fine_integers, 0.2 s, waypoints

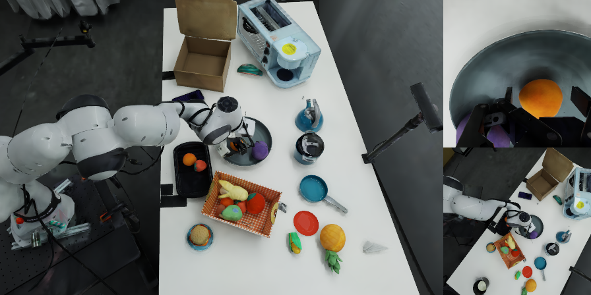R 739 -118 24, 15 0 -99, -1 100 -1, 85. Camera 364 -575 1122, 26 39 -89, 84 -54 1
73934,-11846,2378,-200,29916,-68,8482

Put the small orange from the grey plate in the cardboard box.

74440,-12140,2297,-212,29723,-443,8533
